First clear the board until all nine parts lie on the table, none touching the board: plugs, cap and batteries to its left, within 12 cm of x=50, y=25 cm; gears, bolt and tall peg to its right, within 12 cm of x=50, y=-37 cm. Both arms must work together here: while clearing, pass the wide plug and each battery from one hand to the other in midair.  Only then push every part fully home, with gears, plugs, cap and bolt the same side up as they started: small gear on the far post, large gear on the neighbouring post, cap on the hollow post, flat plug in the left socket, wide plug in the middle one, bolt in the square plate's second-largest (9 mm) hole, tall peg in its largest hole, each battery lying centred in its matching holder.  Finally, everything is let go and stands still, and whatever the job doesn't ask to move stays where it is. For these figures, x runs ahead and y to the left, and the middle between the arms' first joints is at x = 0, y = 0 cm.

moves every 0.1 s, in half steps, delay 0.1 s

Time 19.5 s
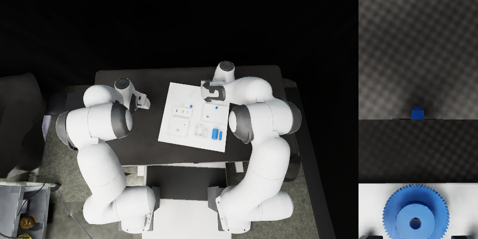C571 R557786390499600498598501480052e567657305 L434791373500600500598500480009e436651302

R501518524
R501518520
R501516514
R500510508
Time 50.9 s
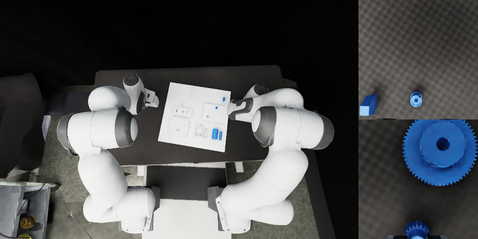C571 R595790361500600500598500480014e582647296 L448781371501600499598499481032e442644295

R494504500
R494504498
R494504498
R494500498500500500520
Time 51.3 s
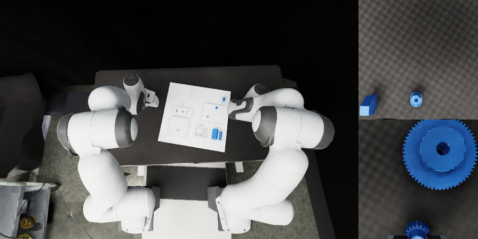C571 R595790362499600500598501480014e582648296 L448781371501600499598499481032e442644295

R496498498500500500520
R496498498500500500519
R498496498
R500472500
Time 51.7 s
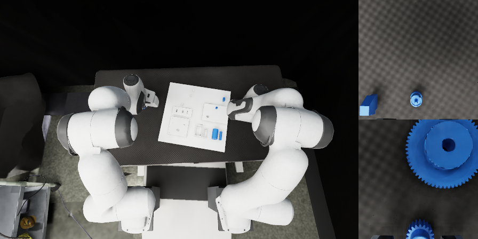C571 R594791361499600500598501481034e582648296 L448781371501600499598499481032e442644295

R502450500
R494434500
R486422497
R470424492
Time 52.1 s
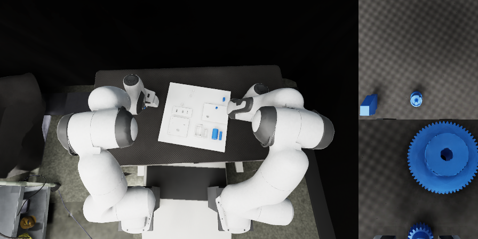C571 R594788363499600501598501481032e582647295 L447781371501600499598499481032e442644295

R457430485
R425442482
R399450480494504498500
R371454482494504498500
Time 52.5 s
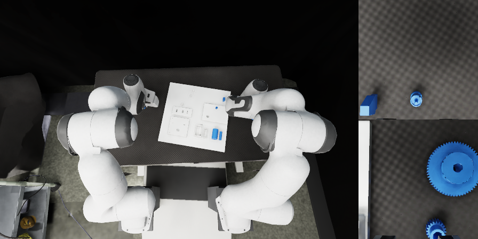C571 R589782365498600502598502482032e579643292 L448781371501600499598499481032e442644295

R355454484494504498500
R359454486496504498500
R369454484496504496500
R401458482496506496500
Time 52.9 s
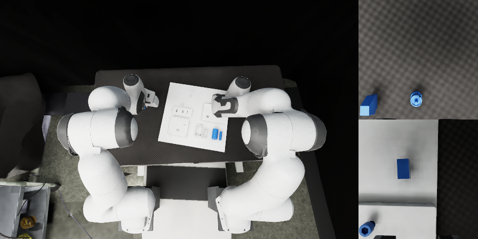C571 R567779366497600501598503483032e571641290 L448781371501600499598499481032e442644295

R427462482496506496500
R465468484496506494500
R489474485496504494500
R503476484496504494500
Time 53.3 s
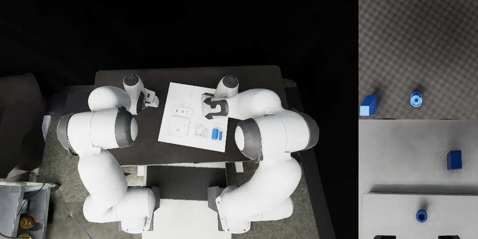C571 R555777366497600501598503482032e566640289 L448781371501600499598499481032e442644295

R507478486496504494500
R507478486496504494500
R507478486496504494500
R507478488498502496500
